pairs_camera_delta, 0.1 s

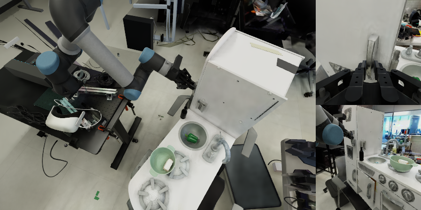R 180 -103 801, 84 47 27, -30 82 -49, 15. Camera 802, 0 -52 -86

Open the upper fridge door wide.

position x=-8 y=-9 z=+5 rotation rx=+0.0 ry=+1.2 rz=+1.8 grip=-15
